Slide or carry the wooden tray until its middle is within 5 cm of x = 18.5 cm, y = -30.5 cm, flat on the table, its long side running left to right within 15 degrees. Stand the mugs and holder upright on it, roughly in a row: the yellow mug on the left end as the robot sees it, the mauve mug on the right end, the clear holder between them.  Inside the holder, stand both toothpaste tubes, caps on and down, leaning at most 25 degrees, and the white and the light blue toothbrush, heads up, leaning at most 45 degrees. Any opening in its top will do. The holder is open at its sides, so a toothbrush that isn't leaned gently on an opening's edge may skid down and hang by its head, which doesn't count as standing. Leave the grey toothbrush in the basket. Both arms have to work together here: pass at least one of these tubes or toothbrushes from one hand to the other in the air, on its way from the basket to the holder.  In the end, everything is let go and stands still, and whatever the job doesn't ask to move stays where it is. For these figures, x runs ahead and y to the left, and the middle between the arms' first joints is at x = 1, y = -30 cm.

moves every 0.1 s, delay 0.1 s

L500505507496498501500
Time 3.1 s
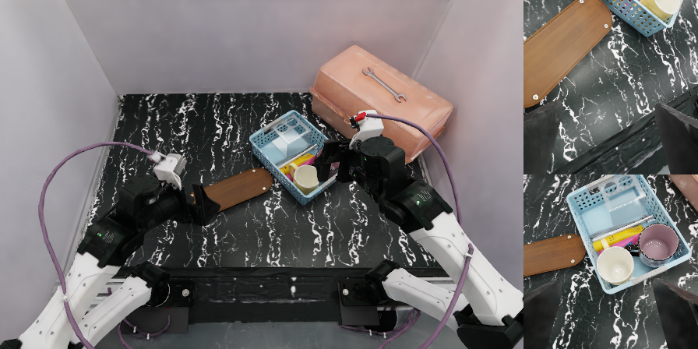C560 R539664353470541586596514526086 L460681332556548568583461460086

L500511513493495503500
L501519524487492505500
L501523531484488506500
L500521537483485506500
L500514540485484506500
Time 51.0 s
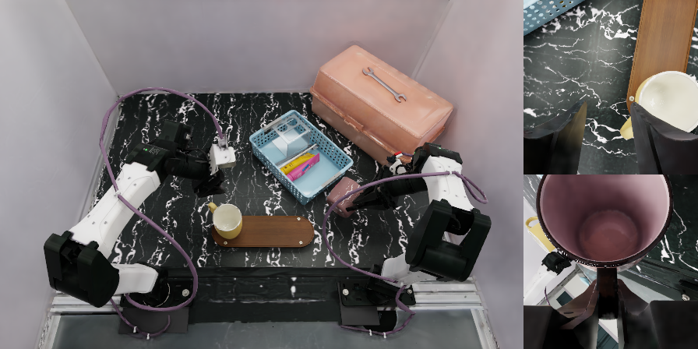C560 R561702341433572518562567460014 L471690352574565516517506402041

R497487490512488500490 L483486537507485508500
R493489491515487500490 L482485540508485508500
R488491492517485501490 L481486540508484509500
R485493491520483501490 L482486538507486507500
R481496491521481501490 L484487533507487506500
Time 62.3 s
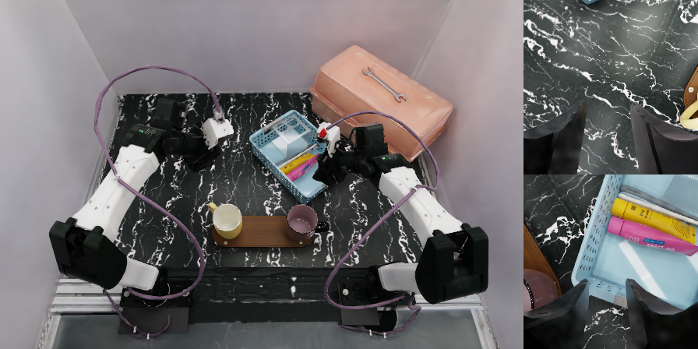C560 R534700365431560541554505584035 L461684369556572541538521410041

R488493553501513497500
R487494553501513497500
R487494552500513497500
R487494551500512497500
R487494550500512496500
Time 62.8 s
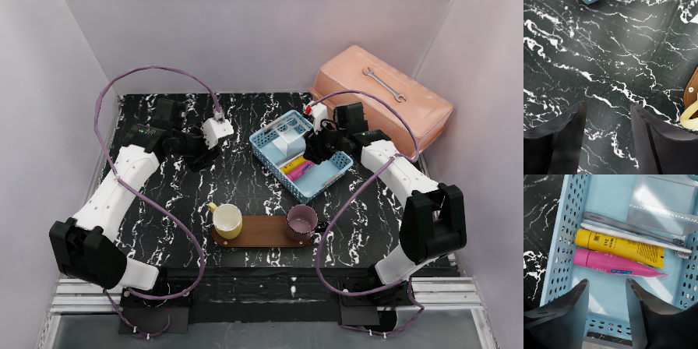C560 R530701384440564548565504576035 L461684369556572541538521410041

R488496549499512496500
R488498546498513496500
R489501544497513496500
R490503542496513495500
R490503540496512495500
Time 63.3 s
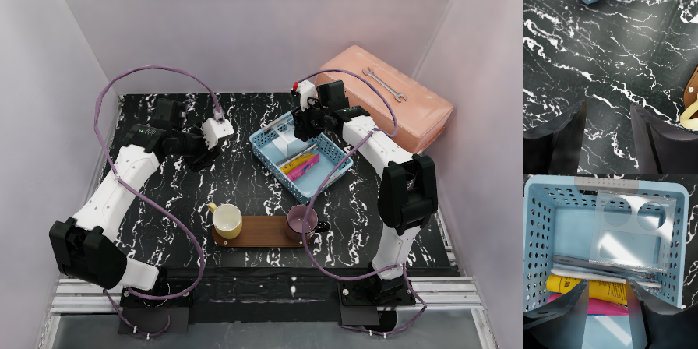C560 R524702404449567554574501568035 L461684369556572541538521410041

R493502527496509496500
R494506520496507497500
R496509515496506498500
R494508517498505498500
R493509516498504498500
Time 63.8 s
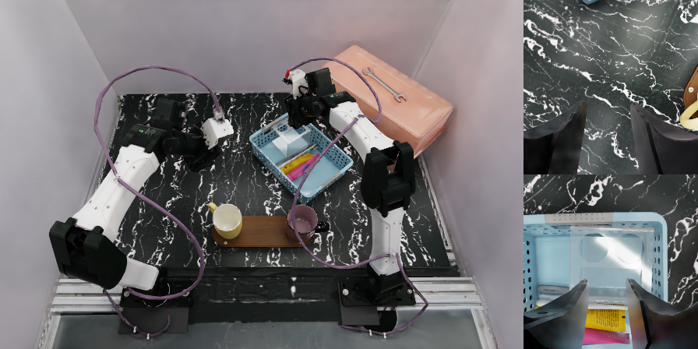C560 R521704416456570556579501561035 L461684369556572541538521410041

R493508512498503498500
R494503509499503499500
R495501506
R495501505
R495501506
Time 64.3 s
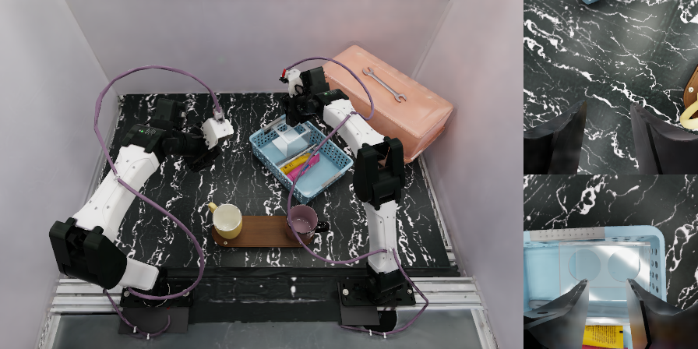C560 R520709421458571556581501559035 L461684369556572541538521410041

R494503507
R494503507
R495501506
R495498504
R496495502
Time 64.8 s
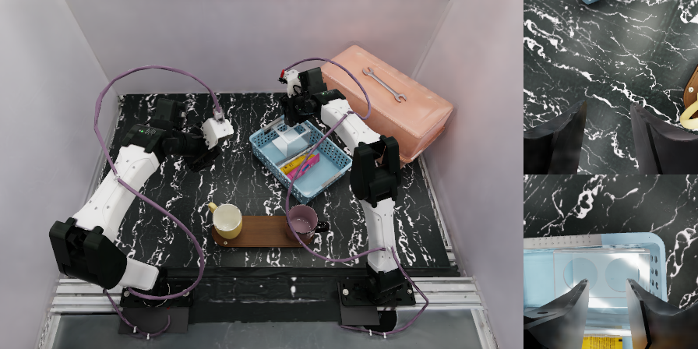C560 R519711423458572556581501559035 L461684369556572541538521410041

R496494501
R496495501
R496495501
R497495501
R498497500
hold
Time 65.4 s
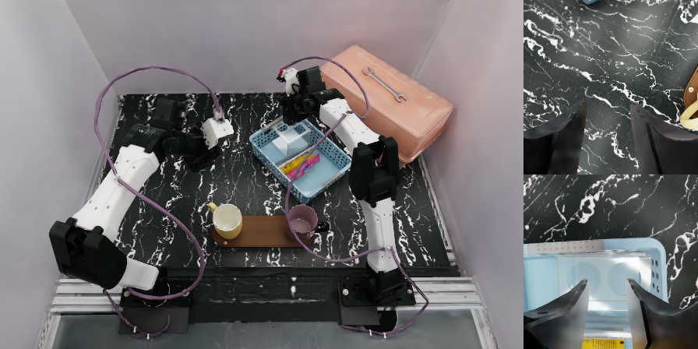C560 R518710423458571557581501559035 L461684369556572541538521410041

R502502499
R501502500
hold
hold
hold
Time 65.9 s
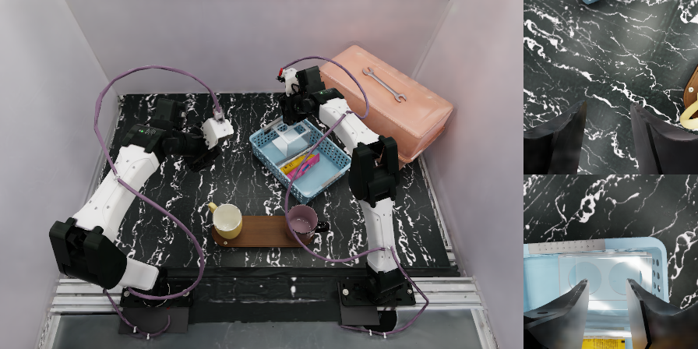C560 R518710423459571557581501558035 L461684369556572541538521410041

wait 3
R498505502
R496511503
R496511503
R495512503
R495511504502501500500
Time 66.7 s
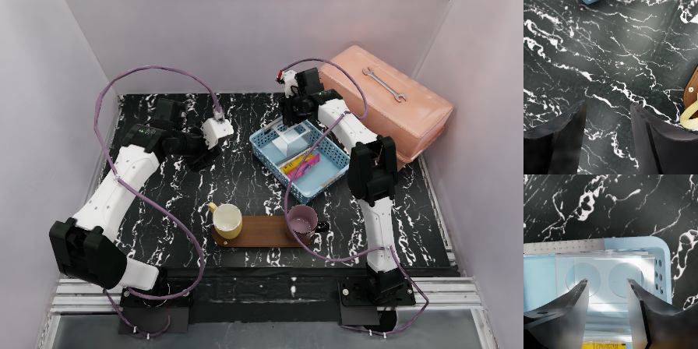C560 R518713423459572556581501558035 L461684369556572541538521410041

R495508504
R496511502
R497515500
R499518499
R499518499
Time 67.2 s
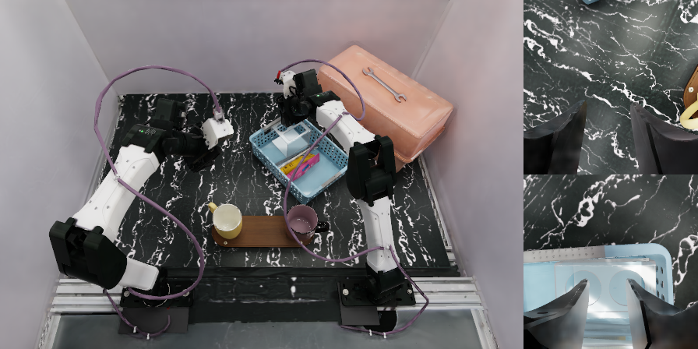C560 R517714424459571557582500558035 L461684369556572541538521410041

R499518499
R499517499
R499515499
R498512499
R498510499
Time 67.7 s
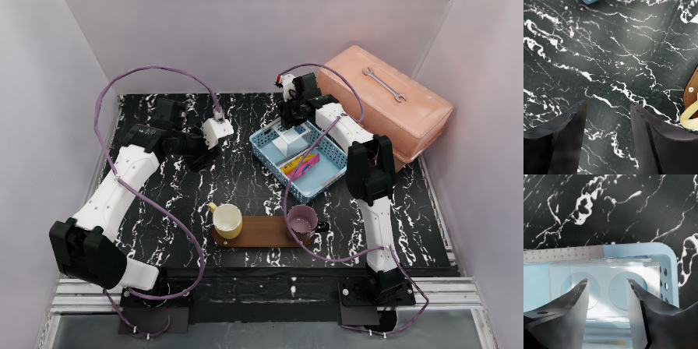C560 R517717424460571557582500557035 L461684369556572541538521410041

R499509498
R499509498
R499510497
R499508497499500500464
R499504499500500500464
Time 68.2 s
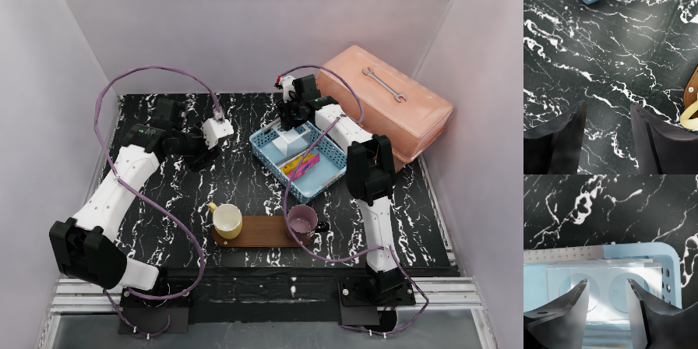C560 R517719424460571557582500557029 L461684369556572541538521410041

R499500501500500500476
R502501500500500500483
R501501500500500500483
R501501500500500500483
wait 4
R501489496
R501478493
R502463487
R503448480
R504430472
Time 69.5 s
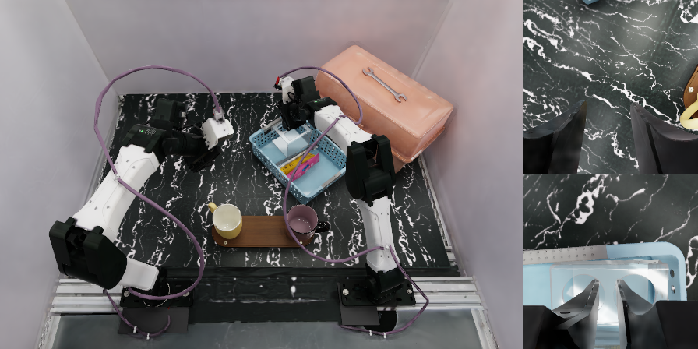C560 R517719424460572557582500557016 L461684369556572541538521410041

R502432476
R500421475503499502490
R498431484505499503490
R497425476505501502490
R496416469505503503490
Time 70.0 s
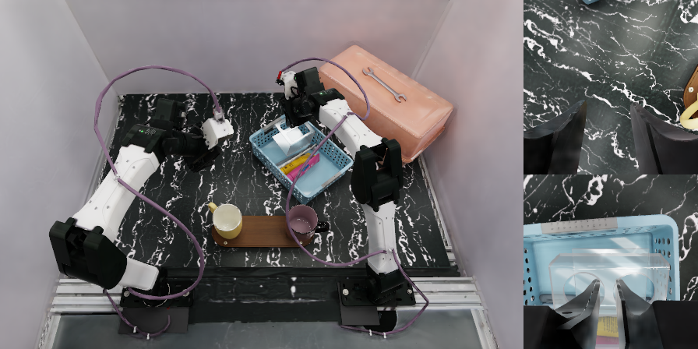C560 R518707416462575554582501557015 L461684369556572541538521410041

R496425473505503503490
R491429468506506503490
R489440464506510503490
R489451461505512502490
R487462455503515502490
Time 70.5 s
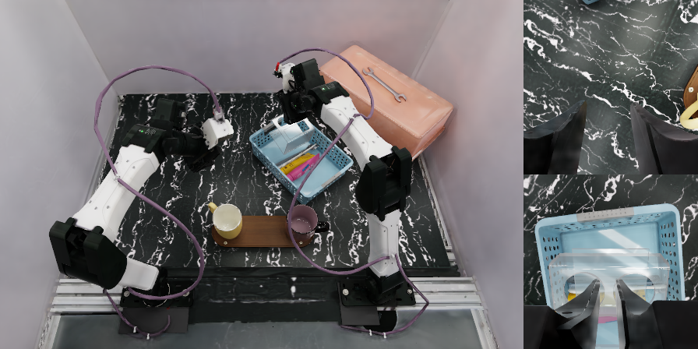C560 R514692407464574557585500553015 L461684369556572541538521410041

R488468454503517502490
R492471459503519502490
R492472460504520502490
R492470460505521502490
R494471462505521502490
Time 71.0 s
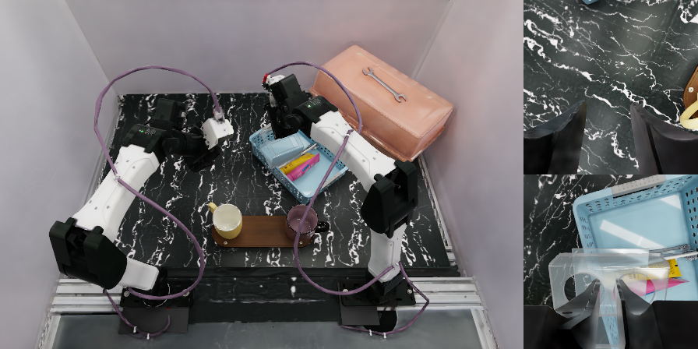C560 R506689391474575561591499541015 L461684369556572541538521410041

R495471460505521502490
R496472460505522502490
R499474462504522501490
R500475460504522501490
R500474459504521501490
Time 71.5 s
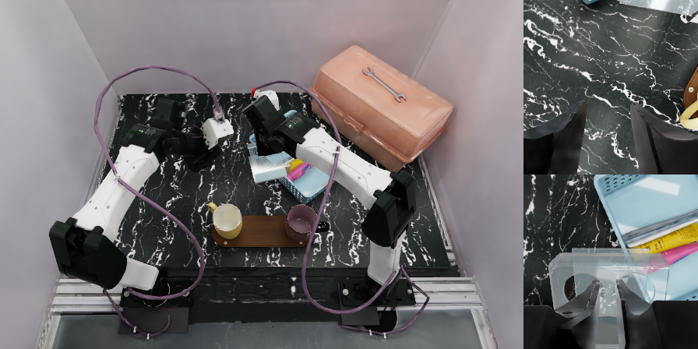C560 R498688376486574566597498523015 L461684369556572541538521410041

R502471465505520502490
R503471464506518503490
R505475463506517502490
R509479470505514501490
R511480467505511500490
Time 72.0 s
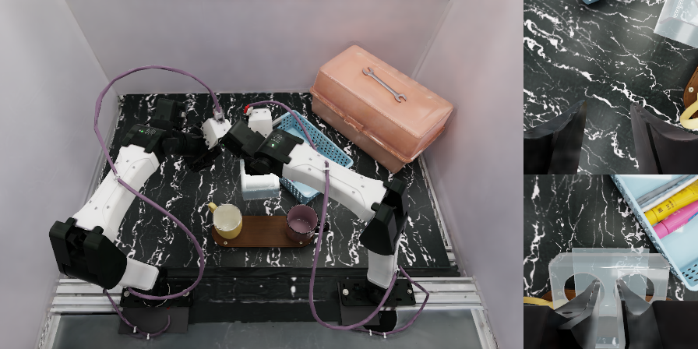C560 R493686361496574567600498508015 L461684369556572541538521410041

R513481466505509501490
R515485462506507501490
R516489457505506500490
R516500465504505501490
R514509477504505501490
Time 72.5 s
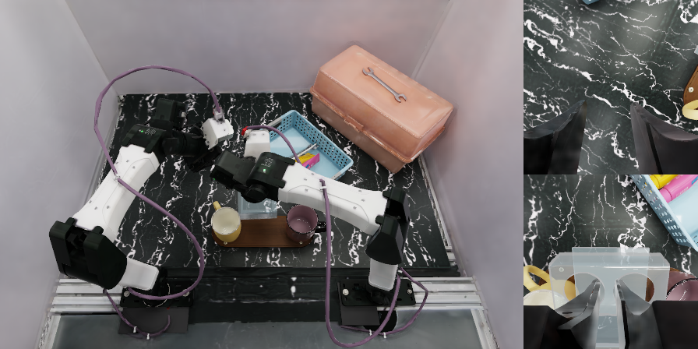C560 R492688346500573568600497504015 L461684369556572541538521410041

R514519490504505501490
R510518500506505502490
R504506505507504504490
R501499506508503506490
R500494507508502506490
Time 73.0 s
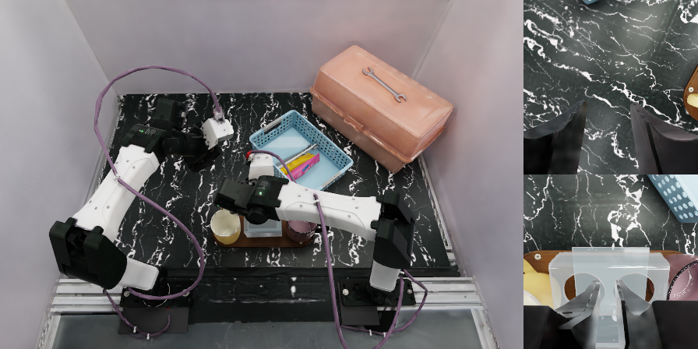C560 R496703340504575566600493501015 L461684369556572541538521410041

R502495506507502505490
R503494505507501503490
R503491505507501503490
R503489505506501503490
R503488505506501502490
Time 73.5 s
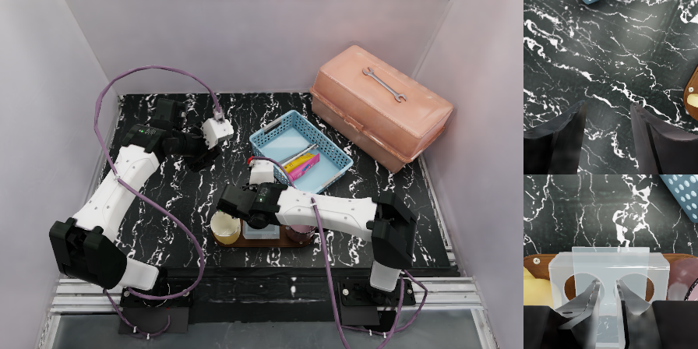C560 R495708341502574567600496501015 L461684369556572541538521410041

R504489504506501502490
R505491504505501501490
R506493503505501500490
R506491502504501500490
R506490502504501499490
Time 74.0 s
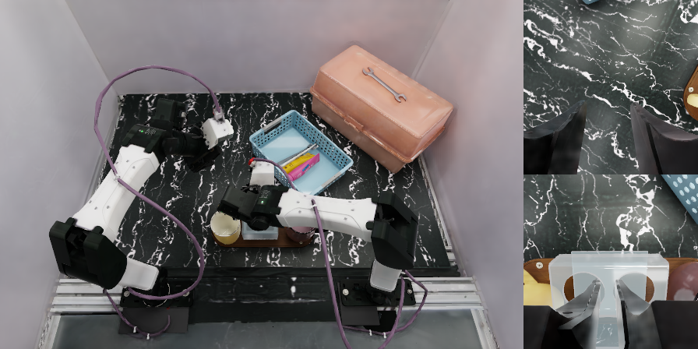C560 R494710341501573569600499500014 L461684369556572541538521410041

R506489501503501499490
R507489501503501499490
R506489501503501499490
R507489501503501499490
R506489501503501499490
R506489501503501499490
R505490501
R503493501
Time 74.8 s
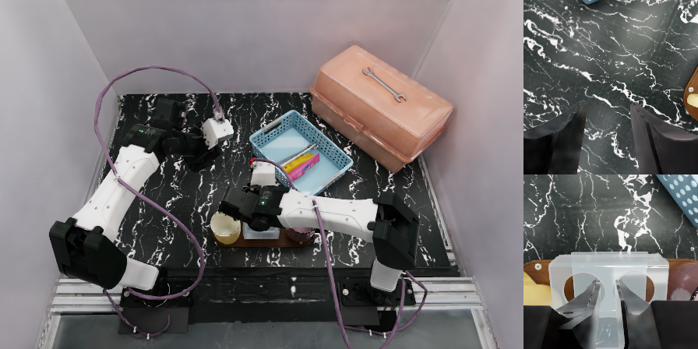C560 R495708342502572570600498500014 L461684369556572541538521410041

R501496501
R499498501
hold
R498499500
R498499500
